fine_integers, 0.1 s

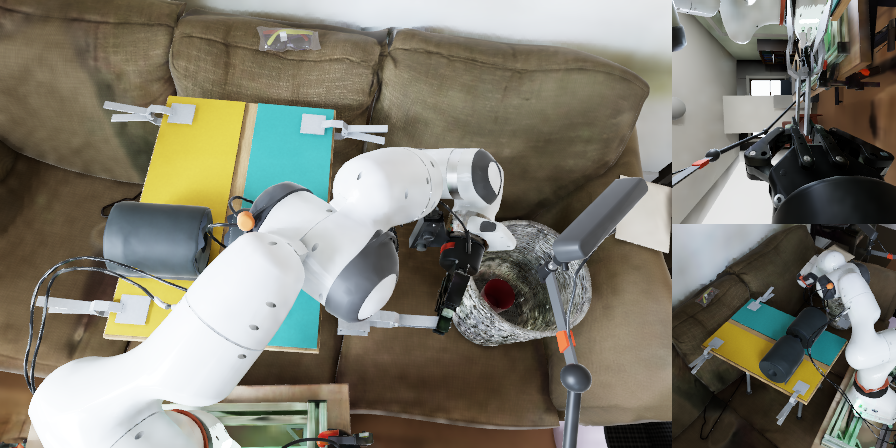R 197 -445 595, -93 36 -5, 4 -3 -100, 21. Camera 3 -204 1413, 43 -6 -90, -1 -100 6
19678,-44506,59505,-14106,-9542,9264,2100

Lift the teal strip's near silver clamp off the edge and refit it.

19604,-43868,62366,-13516,-9576,9508,1
